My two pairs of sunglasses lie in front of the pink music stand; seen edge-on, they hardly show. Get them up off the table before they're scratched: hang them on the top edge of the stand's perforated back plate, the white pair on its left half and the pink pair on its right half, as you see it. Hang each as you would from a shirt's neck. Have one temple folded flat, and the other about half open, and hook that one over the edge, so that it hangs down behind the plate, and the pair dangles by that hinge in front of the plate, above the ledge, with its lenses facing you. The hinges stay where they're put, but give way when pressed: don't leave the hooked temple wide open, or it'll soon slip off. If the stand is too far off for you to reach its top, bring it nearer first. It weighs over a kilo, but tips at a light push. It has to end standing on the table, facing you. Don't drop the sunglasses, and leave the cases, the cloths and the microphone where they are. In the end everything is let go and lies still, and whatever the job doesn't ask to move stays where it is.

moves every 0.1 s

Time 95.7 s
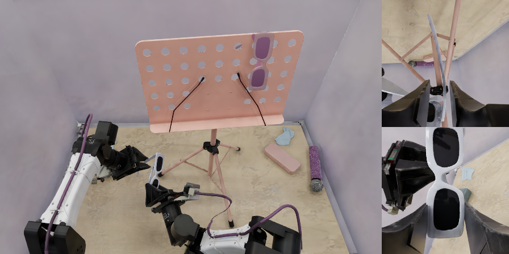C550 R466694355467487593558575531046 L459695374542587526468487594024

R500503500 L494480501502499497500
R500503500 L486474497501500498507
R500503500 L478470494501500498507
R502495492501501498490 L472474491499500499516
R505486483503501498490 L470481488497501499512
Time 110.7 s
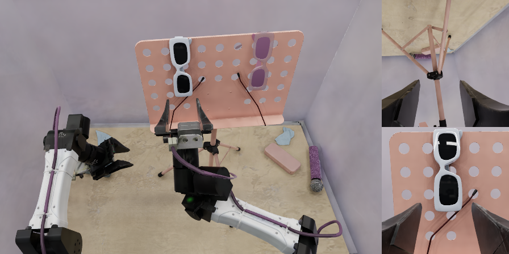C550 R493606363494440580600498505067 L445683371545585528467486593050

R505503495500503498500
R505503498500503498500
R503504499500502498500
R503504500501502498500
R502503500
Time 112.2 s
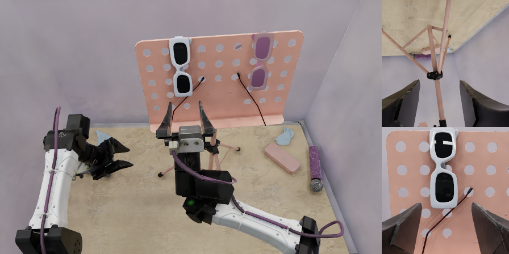C550 R494606362496439579600497503067 L445683371545585528467486593050

hold
hold
hold
hold
hold
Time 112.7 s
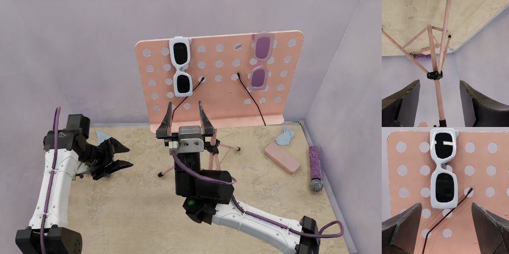C550 R494606361495439579600496503067 L445683371545585528467486593050

done
